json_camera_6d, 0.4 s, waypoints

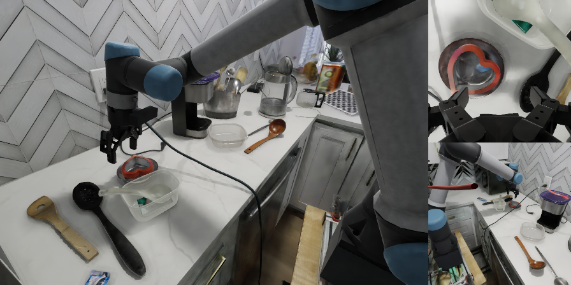R -271 34 618, -19 87 46, -30 40 -87, 85. Camera 472, 3 -86 -52
{"arm": {"position": [-0.271, 0.034, 0.618], "rotation": [0.935, 0.306, -0.181, -0.297, 0.396, -0.869], "gripper": 0.085}}

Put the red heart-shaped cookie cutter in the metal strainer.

{"arm": {"position": [-0.271, 0.023, 0.613], "rotation": [0.934, 0.312, -0.176, -0.297, 0.399, -0.867], "gripper": 0.085}}
